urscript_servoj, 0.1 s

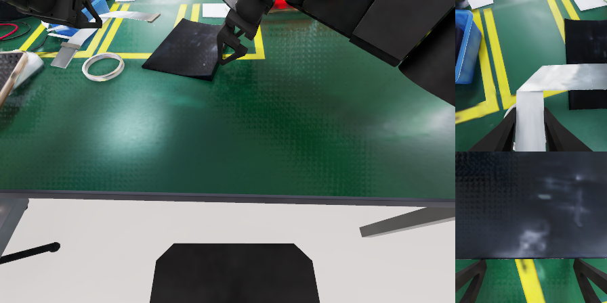R joints -75 12 74 -57 -73 33 67, 682 26 22, 11 43 -90, 97 -26 0, 100. L joints 80 -60 -80 99 85 22 -53, 653 306 97, 61 -18 -77, -28 -96 0, 31. Torso joints 140. Base. Camera 220 27 321, 50 0 -87, 0 -100 0
servoj([-1.3156, 0.2160, 1.2852, -0.9993, -1.2753, 0.5676, 1.1736]) # right
rq_move(1) # right
servoj([1.3937, -1.0504, -1.3892, 1.7273, 1.4761, 0.3786, -0.9204]) # left
rq_move(175) # left
set_torso([0.140])
set_base([0.000, 0.000, 0.0000])

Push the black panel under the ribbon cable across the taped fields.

servoj([-1.3140, 0.2145, 1.2887, -0.9940, -1.2705, 0.5620, 1.1743]) # right
rq_move(0) # right
rq_move(186) # left
set_base([0.000, 0.000, 0.0007])
